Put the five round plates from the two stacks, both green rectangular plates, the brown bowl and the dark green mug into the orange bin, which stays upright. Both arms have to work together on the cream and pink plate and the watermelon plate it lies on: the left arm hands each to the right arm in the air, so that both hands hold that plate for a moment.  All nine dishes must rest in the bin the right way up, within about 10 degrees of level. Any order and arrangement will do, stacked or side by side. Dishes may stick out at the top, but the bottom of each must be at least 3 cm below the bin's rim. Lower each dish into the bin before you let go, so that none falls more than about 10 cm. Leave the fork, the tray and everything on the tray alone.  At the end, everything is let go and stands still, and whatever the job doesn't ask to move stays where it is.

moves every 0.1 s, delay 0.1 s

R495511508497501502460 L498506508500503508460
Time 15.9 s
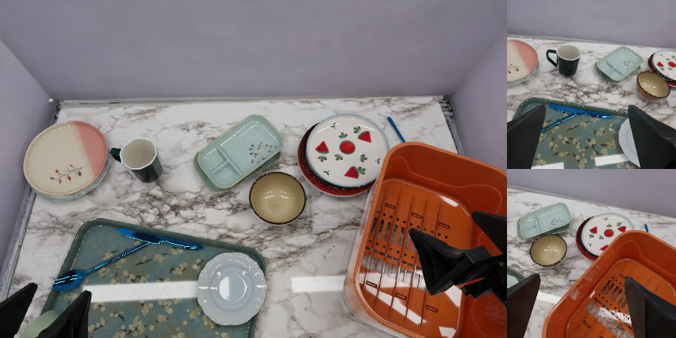C563 R562604284472520594596502528088 L432619264511501599597479489087

R491522517493503504460 L495511516501507516460
R486533524488502505460 L489517522499506520460
R483538529486502505481 L490518524498507522482
R483538529485503505486 L493515522499509522486
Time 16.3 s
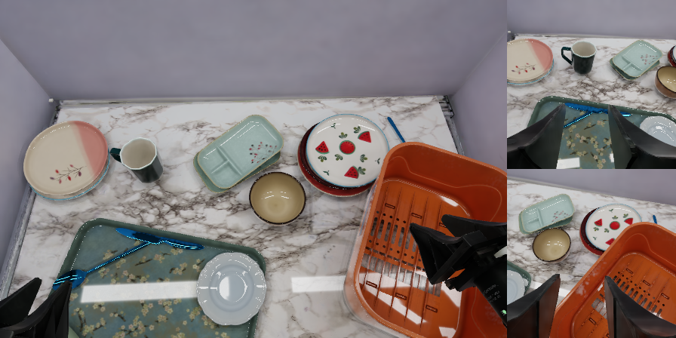C563 R558613288471530591596508528037 L425625269507508599599491494036

R488524520491503504495 L498506515502509516495
R488521518491503504500 L493505515501506517500
R487520518490503504500 L491506516500505518500
R484524521488502504500 L489509519499505520500
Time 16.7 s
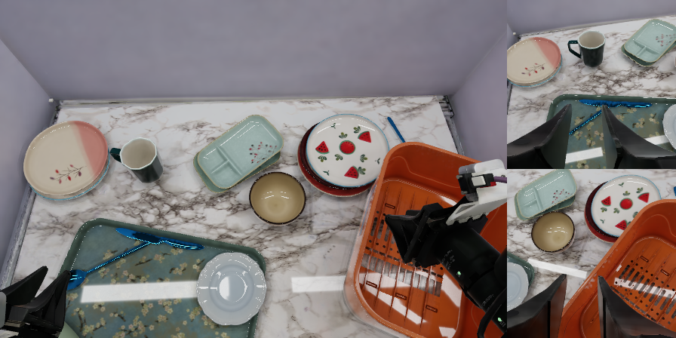C563 R554624293471543586596514526032 L423630273511513599599506488032

R482527524485502503500 L485512520498504521500
R482527524484502503500 L484512521498505522500
R484519519487502502500 L486509518499505520500
R483517519487503502500 L486510519499506520500
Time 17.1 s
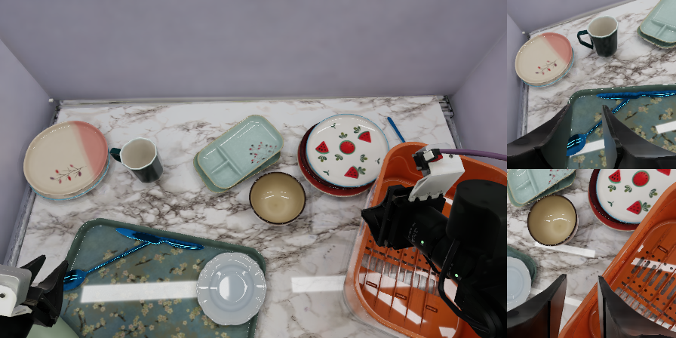C563 R549637301470558575595520522032 L418636279510522597596523485032

R482521520485503501500 L486509519499507521500
R484519518486503500500 L488506517500507519500
R484525518484503499500 L487507518499508519500
R485527517482504498500 L487505519499508520500
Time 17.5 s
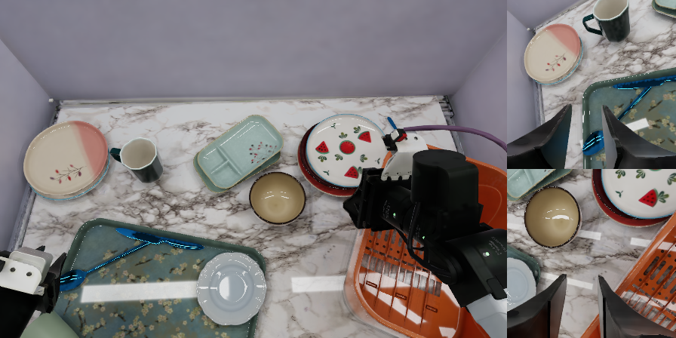C563 R544645306471570566596523518032 L414642283510530595591537478032

R485522517485504499500 L488501518501508519500
R484526518484504498500 L487499519501509519500
R485530515483504497500 L486495520502510519500
R485526516484503496500 L486492521503510519500
